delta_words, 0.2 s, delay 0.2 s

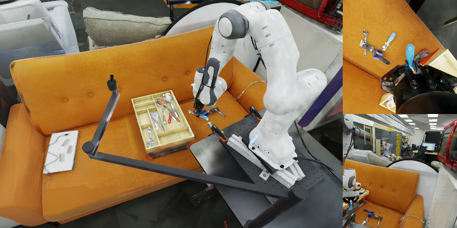R 173 1079 862, 2 100 -7, -50 -5 -87, 17. Camera 1265, 0 78 63, 100 0 0

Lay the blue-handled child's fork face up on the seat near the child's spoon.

R right 7 down 70 away 15 tipaway 1 cw 23 close 17
